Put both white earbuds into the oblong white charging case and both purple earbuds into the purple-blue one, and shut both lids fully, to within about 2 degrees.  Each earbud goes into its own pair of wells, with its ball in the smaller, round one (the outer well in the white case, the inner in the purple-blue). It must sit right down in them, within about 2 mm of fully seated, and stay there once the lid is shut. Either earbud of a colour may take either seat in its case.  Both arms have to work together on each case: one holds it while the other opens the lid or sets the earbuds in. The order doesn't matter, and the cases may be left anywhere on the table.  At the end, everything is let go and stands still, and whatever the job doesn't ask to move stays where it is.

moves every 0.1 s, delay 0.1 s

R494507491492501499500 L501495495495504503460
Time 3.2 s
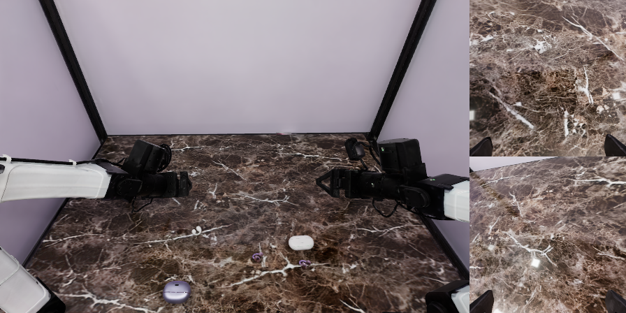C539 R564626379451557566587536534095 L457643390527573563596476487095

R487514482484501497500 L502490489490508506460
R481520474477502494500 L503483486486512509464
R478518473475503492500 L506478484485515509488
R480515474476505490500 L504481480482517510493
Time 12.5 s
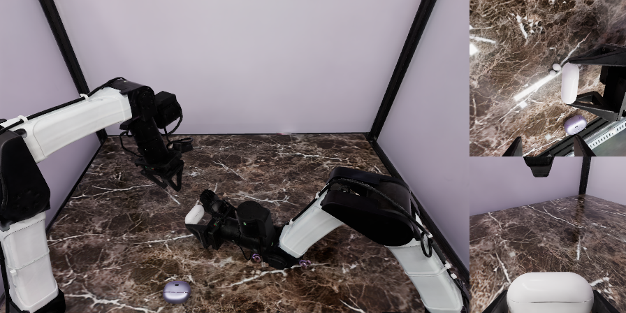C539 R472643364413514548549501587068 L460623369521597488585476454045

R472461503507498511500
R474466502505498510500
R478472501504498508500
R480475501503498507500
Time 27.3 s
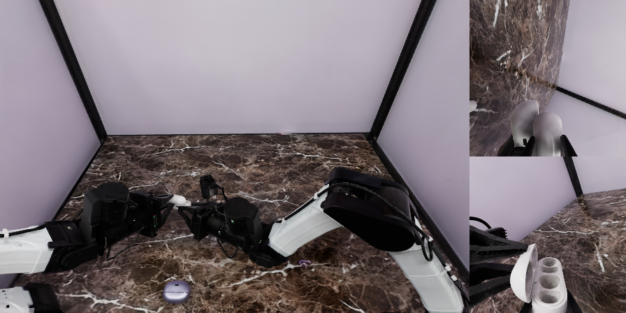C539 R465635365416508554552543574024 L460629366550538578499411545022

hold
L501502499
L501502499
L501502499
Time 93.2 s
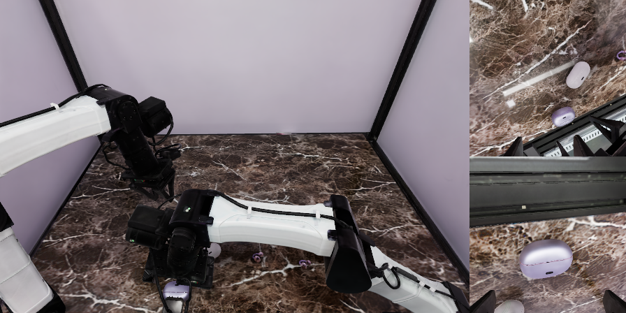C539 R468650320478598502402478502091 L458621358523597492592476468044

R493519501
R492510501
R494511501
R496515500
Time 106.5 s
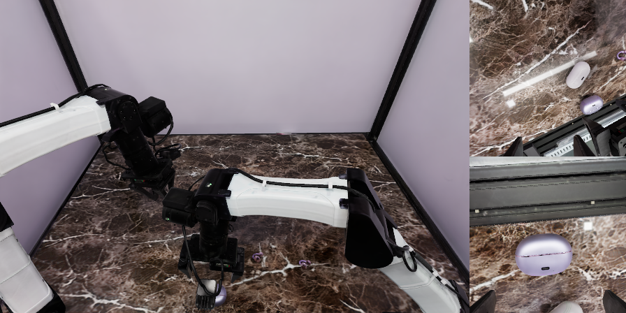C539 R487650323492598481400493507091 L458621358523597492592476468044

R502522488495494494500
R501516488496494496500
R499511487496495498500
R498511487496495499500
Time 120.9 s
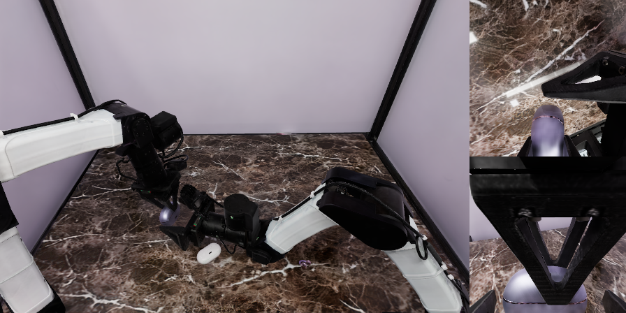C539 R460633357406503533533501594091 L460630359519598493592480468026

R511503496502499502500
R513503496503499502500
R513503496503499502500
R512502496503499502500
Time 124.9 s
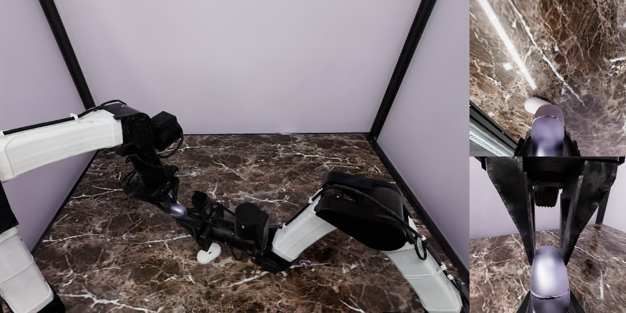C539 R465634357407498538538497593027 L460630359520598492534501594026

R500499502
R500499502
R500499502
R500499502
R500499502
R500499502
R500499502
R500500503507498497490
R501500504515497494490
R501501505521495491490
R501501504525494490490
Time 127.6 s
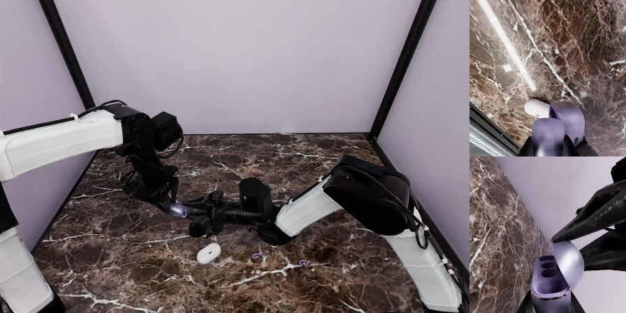C539 R466635362401507515499408538027 L460630359519598493533501594026

R503495505526496485490 L502499500
R503495505526496485490 L502499500
R504496504519497488490 L502499500
R504497503511499491490 L503499500
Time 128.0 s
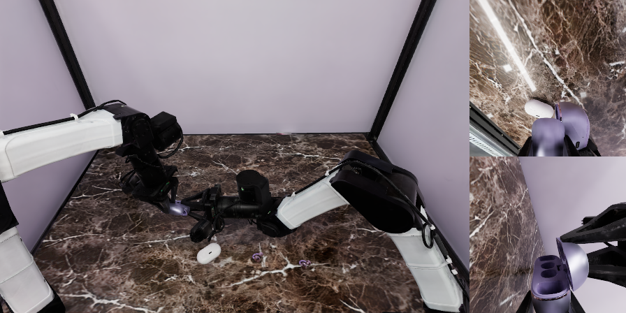C539 R466634363402512512490402517027 L460630359519598493533501594026

R504497502505500494490 L503499500
R504498502502501495490 L503499500
R504498502500501495490 L503499500
R504498502500501496490 L502499500
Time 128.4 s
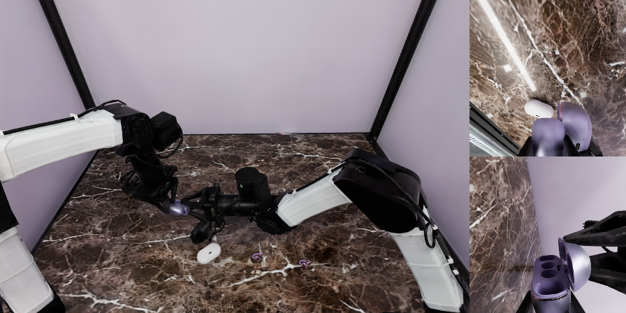C539 R466634364402514512487401508027 L460630359519598493533501595026

R504499502499501496490 L502499500
R503499502499501497490
R502500501
R501500501
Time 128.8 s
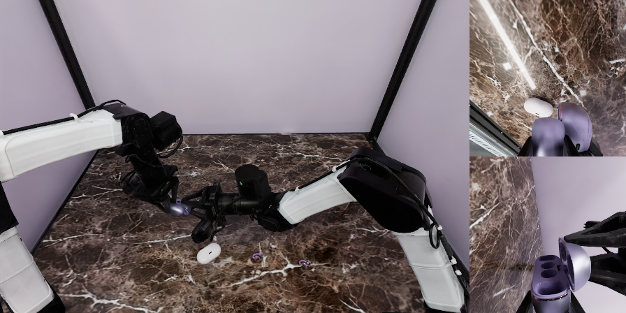C539 R467633364402517512484402509027 L460630359520598492533501595026

hold
hold
hold
L499500501501501501514
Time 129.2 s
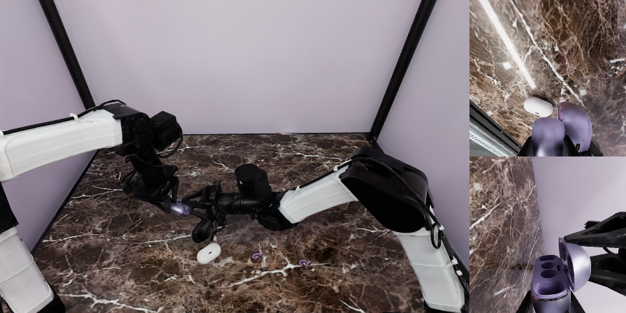C539 R467633364402518512483402509027 L460630359521598492532501595026

L499500501501501501512
L498500500500501501509
R499499496 L497500501
R499499495499497501490 L497500500
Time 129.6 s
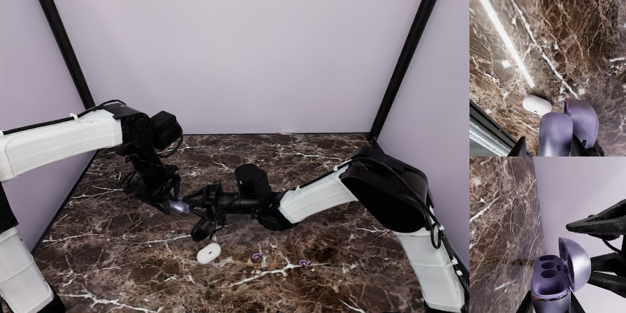C539 R467633365403519515483402509027 L461630359522597492531501595038

R499499495499497501490 L497500500
R499499495 L494487500501504502500
R499499496 L492473499501506501500
R500499497 L495472496502513499500
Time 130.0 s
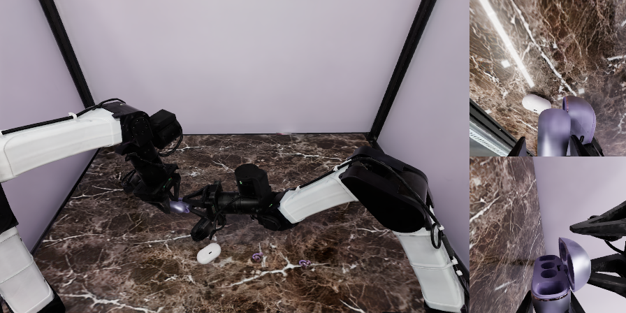C539 R467633365403518515483402509027 L461626360522597493533499594038

R500499497 L498481490502520498500
R500499498 L499492484501525497500
L502494482501528496500
R506501505493500503490 L505493484502530494500
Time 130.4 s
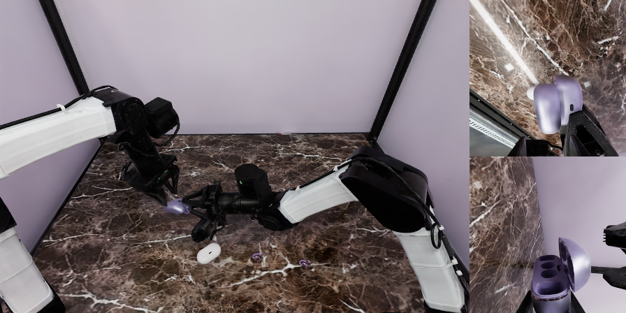C539 R467633364403518513483402510027 L461621358524597492549495587038

R513502511486501505490 L508491483503531492500
R518503515479500507490 L509490483503531491500
R523507518475501507490 L510490484504531491500
R525513515473499506490 L510489484504531491500
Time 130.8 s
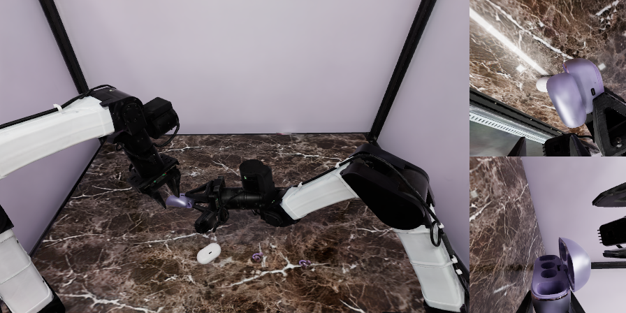C539 R470630368402514512489403520027 L463620355527596489567489573038

R523518511472498506490 L510489484505531490500
R523520509471497505490 L510489484505531490500
R522523508470496505490 L509490484505530489500
R523529509469496503490 L510490485506530489500
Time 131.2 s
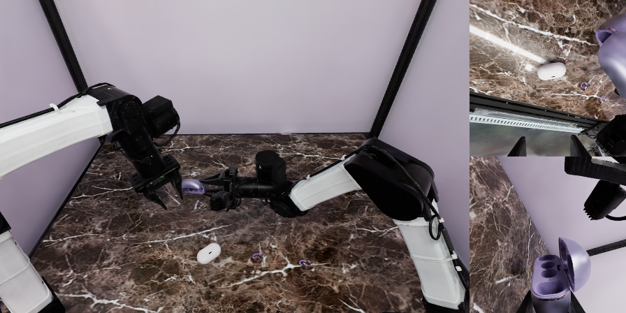C539 R478627376401505510499410545027 L466617351532594485584479550038

R523533509468495502490 L511491485507530488500
R524533510468495501490 L513492485508530488500
R524532511468495501490 L514493486508529487500
R524531510468495501490 L515495487508529487500
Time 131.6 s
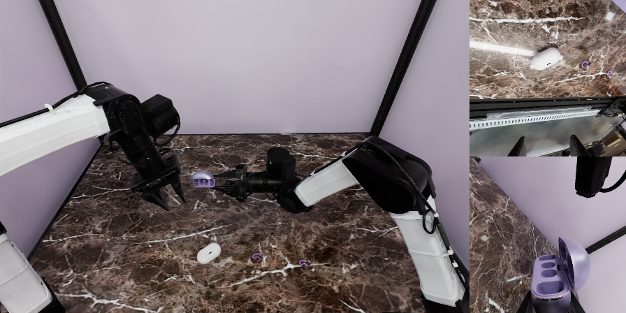C539 R485628382400502505502425566027 L469614347537591482592468525038

R523530510468495501490 L516497489508529487500
R522529511468495501490 L518500490509529486500
R522527512468494501490 L519502491509529486500
R522524513468494501490 L521503491510528485500
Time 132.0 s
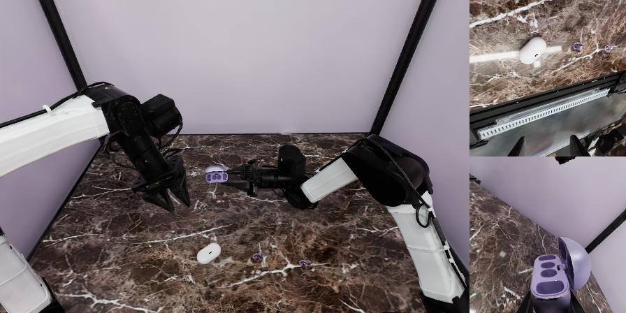C539 R493631387400499502502445584027 L473613345541589479591458499038

R521521515468494501490 L521505491509528485500
R521519516469494500490 L523508492509528485500
R521519517469494500490 L524508493510529485500
R522521516469493499490 L526511494510529485500
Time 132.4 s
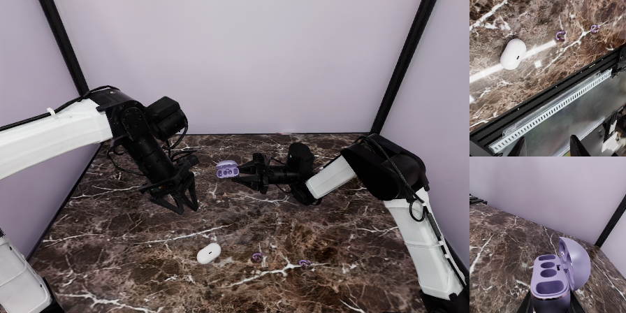C539 R500632393400496497498469595027 L478612343546586477582449473038

R522523516468493498490 L527515494509529485500
R522524516468493498490 L528519496508528486500
R522523516467493497490 L529523497508528486500
R522523516467493496490 L531525497508528486500
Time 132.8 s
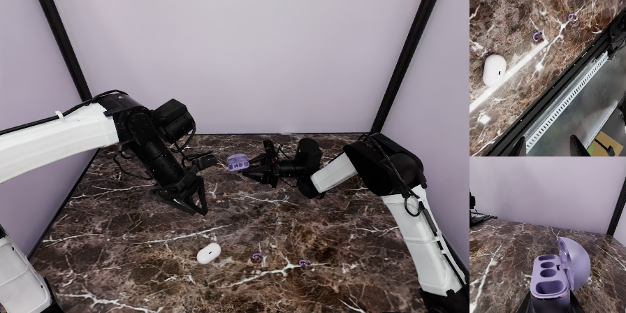C539 R507633400400494492493494600027 L484614341550582474566444449038

R522524516467493496490 L532525497508528485500
R514522510475495496490 L533525498508528485500
R506523504482497497490 L533526498509528485500
R500522499488498497490 L534526499509527484500
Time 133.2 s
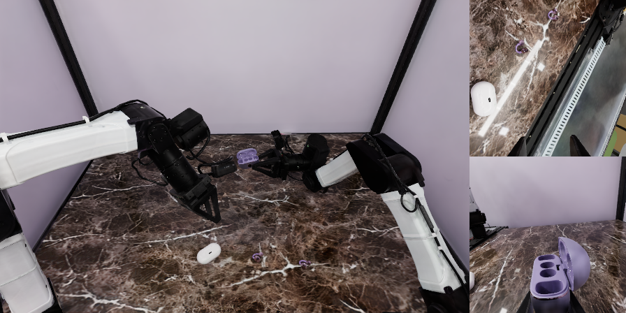C539 R514633405401494489488515598027 L491619341551579468545443431038

R496521497491499497490 L536524499510527483500
R496521498493500498490 L538524500510527482500
R496521499494500498490 L540524502510527482500
R496520499494501498490 L542524503510527480500
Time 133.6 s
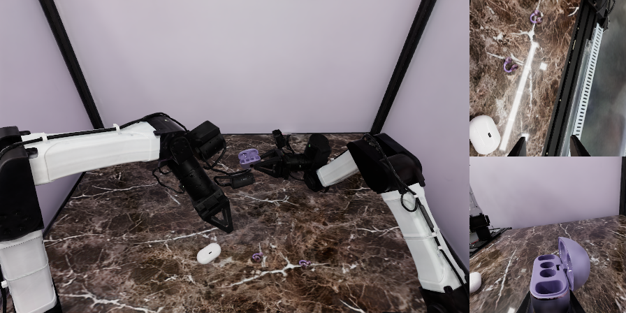C539 R514635405401494488487519597027 L499627340552577462521446419038

R496514499496501498490 L542523503510527480500
R496505500 L541524502510527479500
R498500501 L542524502511526479500
R500499502 L542525501511526478500
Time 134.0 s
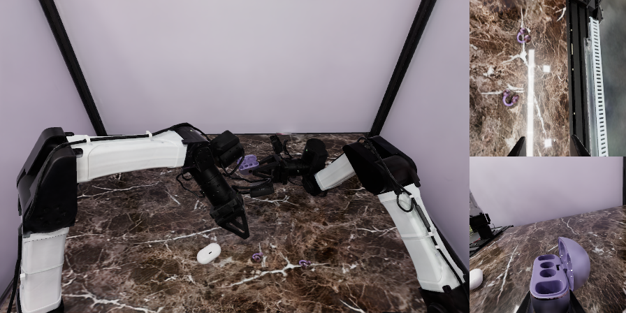C539 R513639404401496487487524596027 L510634342553573457494453412038

R501498503 L541526501510525478500
R501498502 L541526501510525477500
R501497501 L540527501510525477500
R501497500 L540526500510525477500
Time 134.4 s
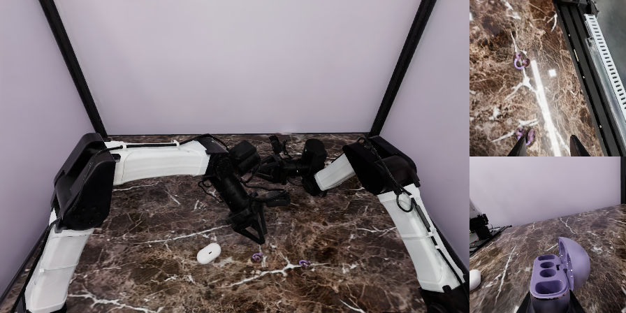C539 R513639404401496489488524596027 L520641343555569453468465412038

R501497500 L540526499510525477500
R501497499 L537525498509523478500
R501497499 L532523497507521480500
R501497499 L526520496505518483500
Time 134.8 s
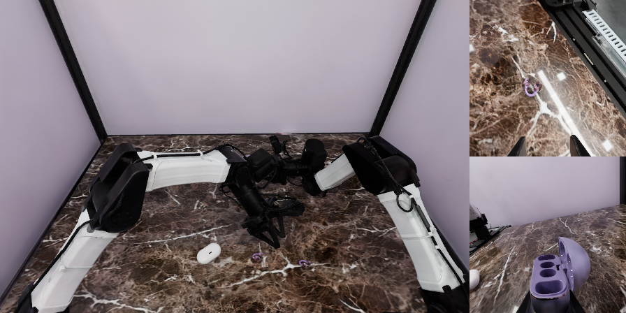C539 R513639404401496489488523597027 L531648345556565449446482417038

R501497499 L517514496503514487500
R501497500 L513513494501512489500
R501496500 L510513493500510491500
R501496500 L511514492499510492500
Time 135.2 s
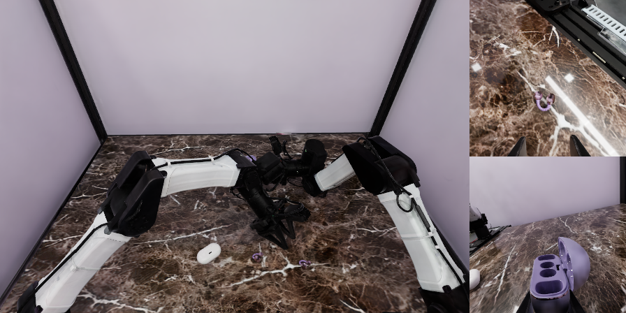C539 R513640404401496489488524596027 L536650346558562448437494423038

R501496500 L509517491499509494500
R501496500 L508517491498509494500
R501498500 L507516491498508495500
L507515492498508495500
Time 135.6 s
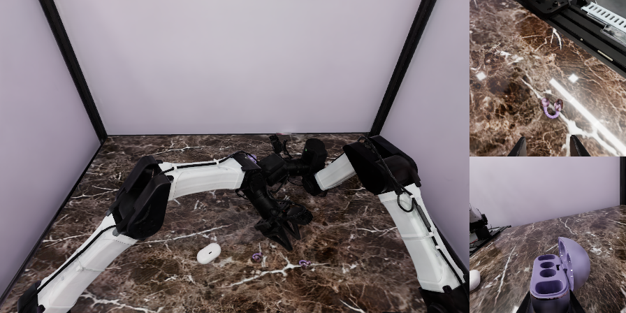C539 R513639404401496489488523597027 L539652346558561446432500426038

L505514492497507496500
L502513491496506497500
L500512491495504499500
L499511491495504499500
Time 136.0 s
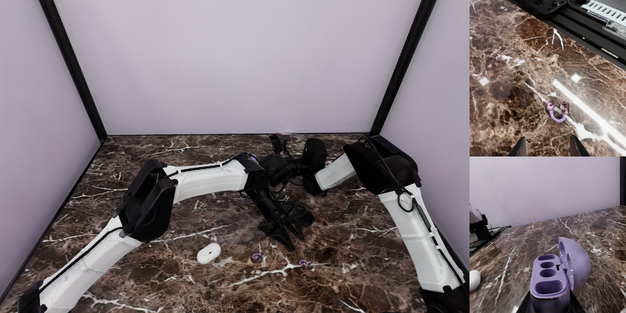C539 R513639404401496489488523597027 L541653347558560446430503428038

L499511491495503499500
L499511491495503499500
L499511492496502500500
L499510494497502500500
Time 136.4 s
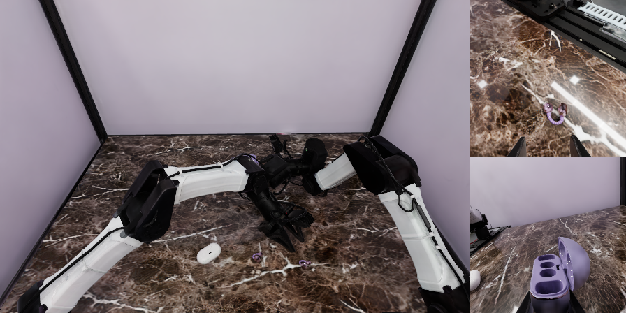C539 R513639404401496489488523597027 L541654345558559444429503430038

L499507496
L499504498
hold
hold
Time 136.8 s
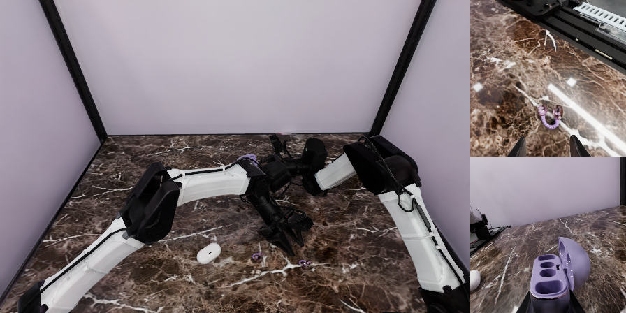C539 R513639404401496489488523597027 L540656344557557441428501431038

hold
L501499502
L501498502
L500498502
L500498502
L500499502
L500499502
L500499501
L505503496
L509506491500498500500
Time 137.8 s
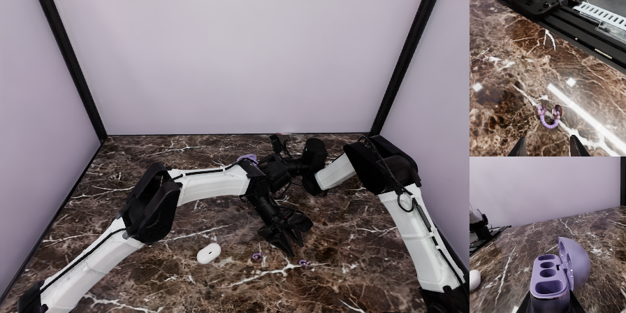C539 R513639404401496489488523597027 L541656344557557441428501431038

L511509487
L512509485
L514501489
L513498494502497500500
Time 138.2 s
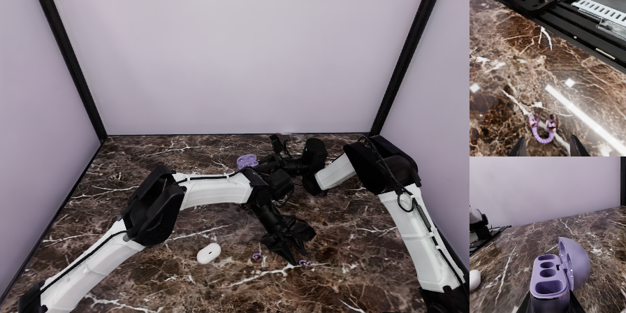C539 R513639404401496489488523597027 L543660339557556440427501431038

L508500498501496501500
L506503499501496501500
L505505500501496502500
L506504500502497501500
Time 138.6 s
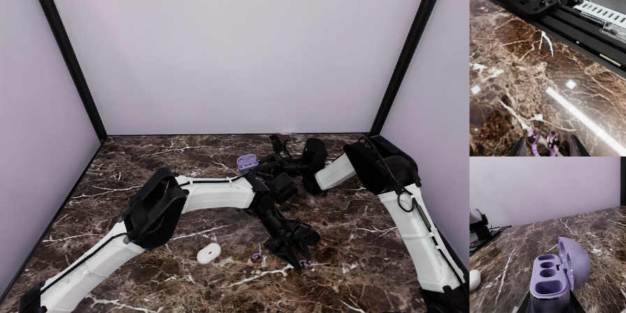C539 R513639404401496489488523597027 L544662338558556440428500431038

L506502501502497501500
L504502501502497501500
L503503501502497502500
L502502501501497503500
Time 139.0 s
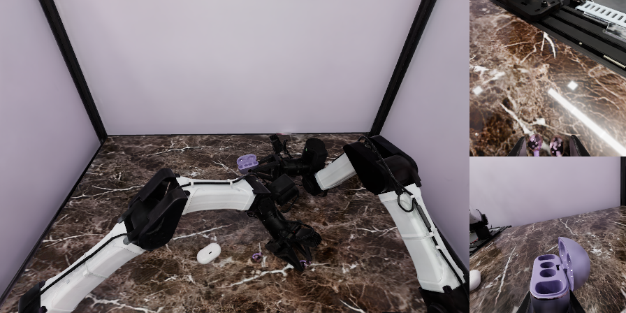C539 R513639404401496489488523597027 L546662337559555441428501430038

L502501502502498503500
L501501502502498503500
L501500502502498502500
L501500502502498502500
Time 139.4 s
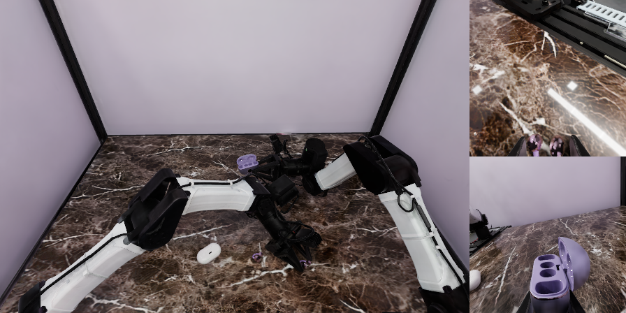C539 R513639404401496489488523597027 L546662337559555441429500430038

L501500502502499502500
hold
hold
hold
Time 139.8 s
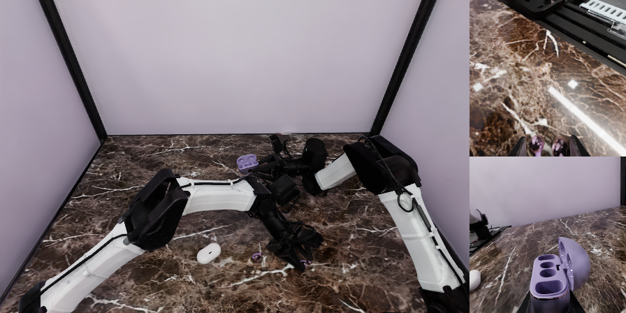C539 R513639404401496489488523597027 L546662337559557443430501429038

hold
hold
L499500501500500500495
L499500500500500499495
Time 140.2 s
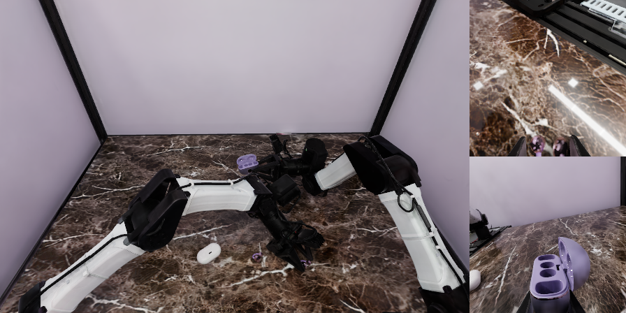C539 R513639404401496489488523597027 L546662337558558443430501429037

L499500501500500499494
L500500501500500499494
L500500500500500499494
L500500499500500499494
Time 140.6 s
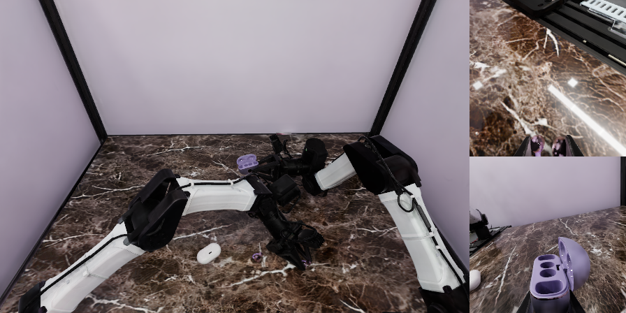C539 R513639404401496489488523597027 L546662337558558443430501429029

L500500499500500499494
L500500500500500499495
L500500500500500500495
L500500500500500500507
